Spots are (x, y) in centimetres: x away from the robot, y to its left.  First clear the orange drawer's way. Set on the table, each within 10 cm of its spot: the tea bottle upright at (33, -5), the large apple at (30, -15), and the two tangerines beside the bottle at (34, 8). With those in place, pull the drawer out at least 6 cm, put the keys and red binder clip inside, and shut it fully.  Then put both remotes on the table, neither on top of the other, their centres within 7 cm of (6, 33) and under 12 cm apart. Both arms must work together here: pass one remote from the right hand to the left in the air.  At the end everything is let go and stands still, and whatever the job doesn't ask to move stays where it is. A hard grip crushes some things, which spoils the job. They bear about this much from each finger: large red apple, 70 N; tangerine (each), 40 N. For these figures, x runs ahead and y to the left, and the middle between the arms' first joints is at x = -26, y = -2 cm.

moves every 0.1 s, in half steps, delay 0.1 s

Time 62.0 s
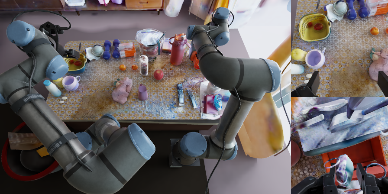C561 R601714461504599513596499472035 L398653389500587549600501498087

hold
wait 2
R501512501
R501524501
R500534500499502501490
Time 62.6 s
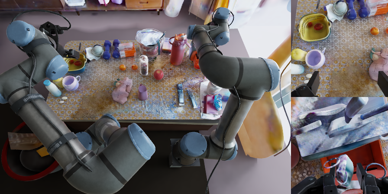C561 R601715462504599514596500472035 L398653389500587549600501498087

R500536497
R500536497
R500536497
R500536500
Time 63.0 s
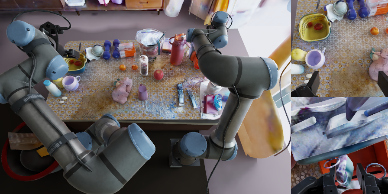C561 R601721462504599513596500472035 L398653389500587549600501498087

R500528500
R500528500
R500530497
R500536497
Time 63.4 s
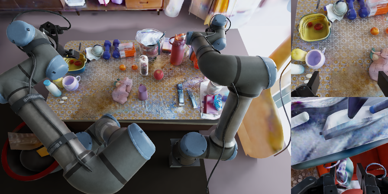C561 R601726462504599513596500471035 L398653389500587549600501498087

R500536497
R499536499
R499536499
R499534499
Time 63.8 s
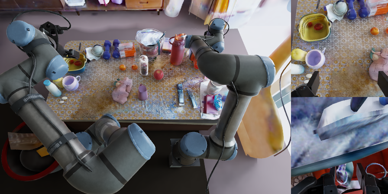C561 R601733462504599513596500471035 L398653389500587549600501498087

R499528499
R499520499
R499516499
R499514499
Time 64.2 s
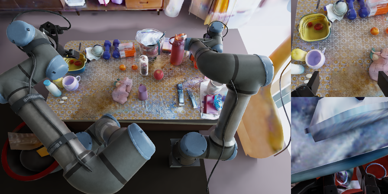C561 R601737462504599513596500471035 L398653389500587549600501498087

R499510499
R499506499500502500514
R499504499500502500512
R499502499500500500512
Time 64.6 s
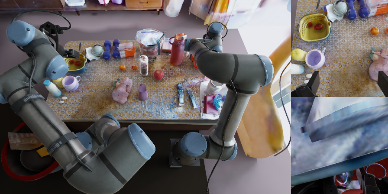C561 R601738462504599513596500471037 L398653389500587549600501498087

R499502499499500501508
R499500499
hold
R503478500
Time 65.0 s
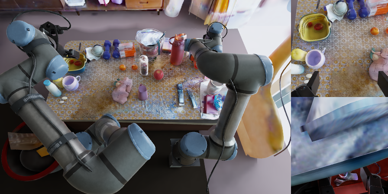C561 R601738462503599513596501471047 L398653389500587549600501498087

R503458500
R501420501
R501398501
R506382489503498500527
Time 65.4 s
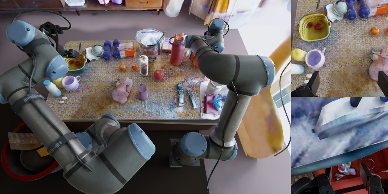C561 R601730462503599512596500471047 L398653389500587549600501498087

R510382476503496500527
R522396445504494499526
R528412423504492499514
R534428403507490499500
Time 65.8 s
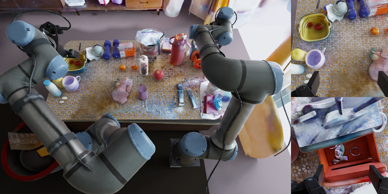C561 R604710456504599514596500473073 L398653389500587549600501498087

R534430403507488499500
R532432407506488500500
R531434411504490499500
R524450430503492500500
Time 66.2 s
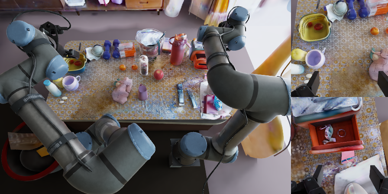C561 R610697439503598518598501480074 L398653389500587549600501498087

R518464449504494499500
R507482476
R503492489
hold
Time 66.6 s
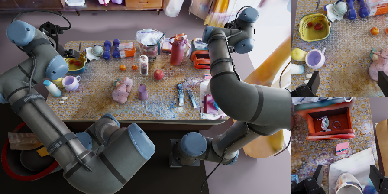C561 R612691430503598521599500484074 L398653389500587549600501498087

hold
R501514501
R503556511
R504614521
R503664523
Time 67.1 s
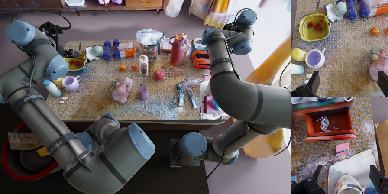C561 R613697432503598521599500484074 L398653389500587549600501498087

R500688514
R497692500
R493676487
R492642480
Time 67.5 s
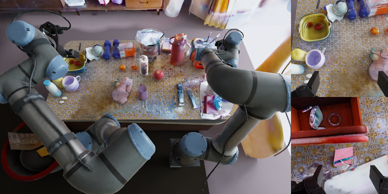C561 R613730433503598521599500484074 L398653389500587549600501498087

R493590482
R497540491
R499510499
hold
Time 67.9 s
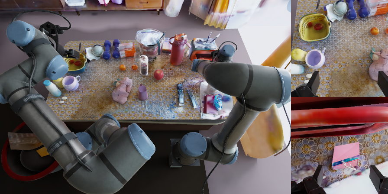C561 R612745431503598521599500484074 L398653389500587549600501498087

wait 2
R500514503499496499500
R503524506
R506532509500494500500
R504530510500496500500
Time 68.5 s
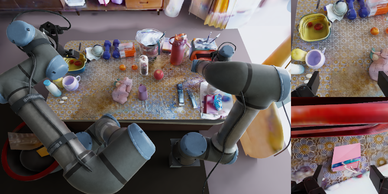C561 R612748431503598520599500486074 L398653389500587549600501498087

R504526507
R503518506
R503514506
R503510503
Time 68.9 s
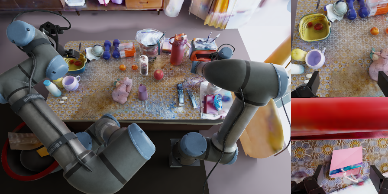C561 R613752432503598520599500487074 L398653389500587549600501498087

R501506501
R501502501500498500460
R501502499500498500460
R501500499500498500460
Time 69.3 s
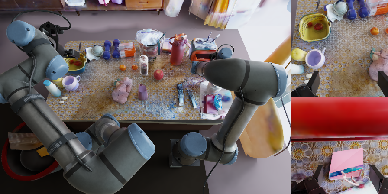C561 R613753433503598520599500488066 L398653389500587549600501498087

R501500499500500500460
R500500500500500500460
R500500500500500500460
R500500500500500500460
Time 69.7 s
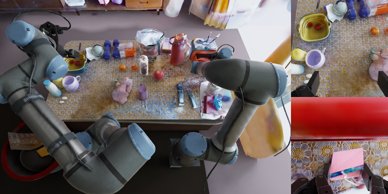C561 R613753433503598520599500488052 L398653389500587549600501498087

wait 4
R500480500
R500460500
R509424494
R516404490500502500490
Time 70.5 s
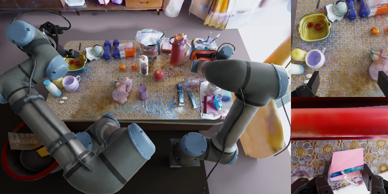C561 R613749432503598520599500488052 L398653389500587549600501498087

R530388482497502500490
R537388475496502501490
R544386471496502501490
R543388469496502501490
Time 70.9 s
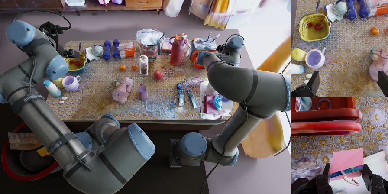C561 R619730428503598517599500487052 L398653389500587549600501498087

R541392474494502500490
R540398472
R531420481497502500490
R524442485
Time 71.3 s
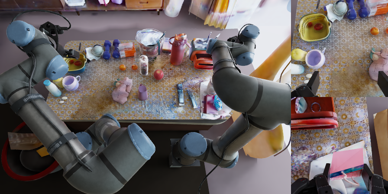C561 R626711423502599514599500485052 L398653389500587549600501498087

R510472496
R504486499
R499496501
R499496501
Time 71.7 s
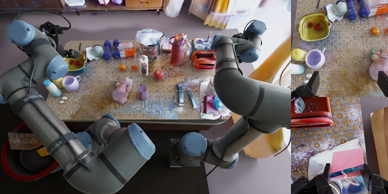C561 R628706422502599513599500485052 L398653389500587549600501498087

hold
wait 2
R481508549
R436532655
R384562742500502500490
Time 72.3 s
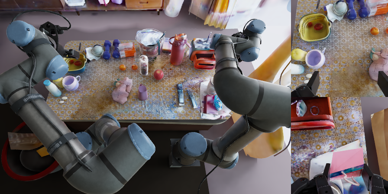C561 R626706427502599514599500485052 L398653389500587549600501498087

R409552676
R429542614
R473520541
R478516532
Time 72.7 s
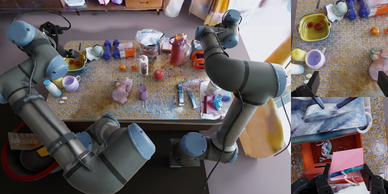C561 R610714457502599514599500484052 L398653389500587549600501498087

R501504499
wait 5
R501514499
R501526499
R501534499
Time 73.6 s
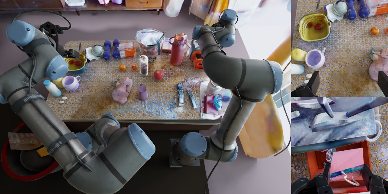C561 R609717459502599514599500484052 L398653389500587549600501498087

R500534500
R501534501
R501534501
R500532500
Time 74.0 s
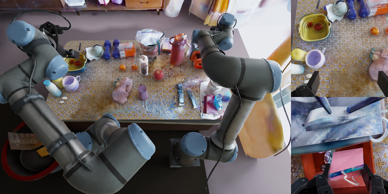C561 R609722459502599514599500484051 L398653389500587549600501498087

R500532500
R500534500
R500536500
R501536499
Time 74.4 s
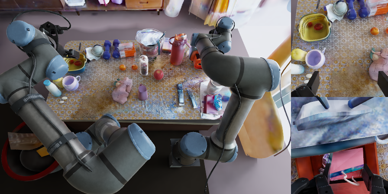C561 R609728459502599514599500484051 L398653389500587549600501498087

R500534500
R500534500
R500532500
R500526500
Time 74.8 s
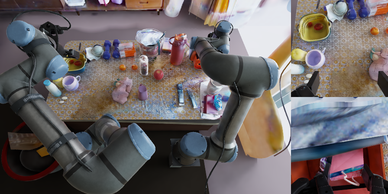C561 R610734459502599514599500484051 L398653389500587549600501498087

R500518500
R500512500
R500508500
R500504500499500501514
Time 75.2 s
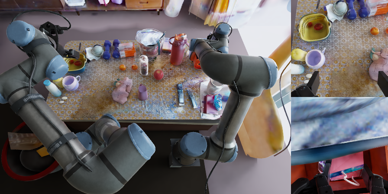C561 R610737459502599514599500484051 L398653389500587549600501498087

R500502500499500501512
R500502500499500501512
R499500501500500500508
hold
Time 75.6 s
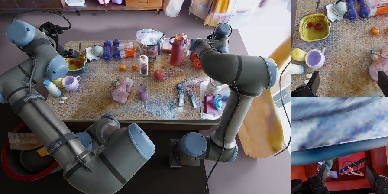C561 R610738459502599513599500484064 L398653389500587549600501498087

hold
R500478500
R500458500
R500418500
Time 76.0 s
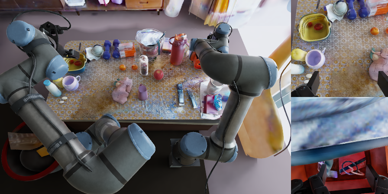C561 R610736459502599513599500484064 L398653389500587549600501498087

R499394501
R496380484507498499500
R493384467513494499500
R488402433525488497500
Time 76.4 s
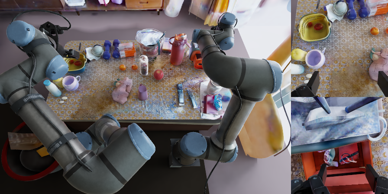C561 R609718458502599515599500484064 L398653389500587549600501498087

R484416415533486499500
R483430402537486498500
R483430408534486498500
R487448429525488497500
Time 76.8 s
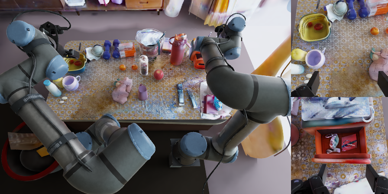C561 R606703443501594534600501493064 L398653389500587549600501498087

R491460448518492499500
R496482476508496500500
R499492487
hold
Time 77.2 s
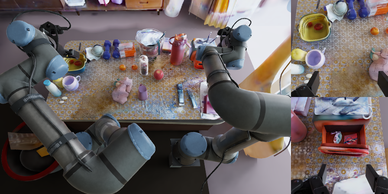C561 R605697434500590544600501498064 L398653389500587549600501498087

hold
R501520504
R503568517501500499500
R505626528503500500500
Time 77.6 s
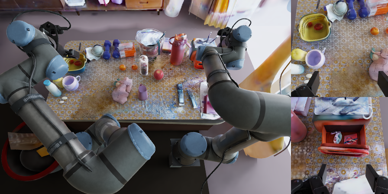C561 R605699435500590545600501498064 L398653389500587549600501498087

R504660527504498499500
R501654516
R500610503
R499552499
